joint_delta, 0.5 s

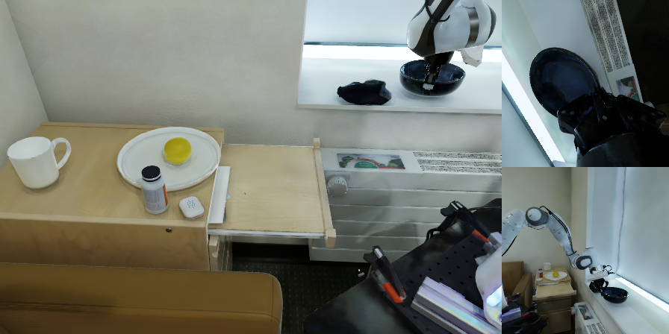R joints -29 39 -10 -109 -8 163 -62, 535 -431 278, 12 -26 -96, -50 82 -28, 8. Camera -71 564 829, 66 -41 -64, -53 -85 0

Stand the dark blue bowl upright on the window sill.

R481529519533510510491492
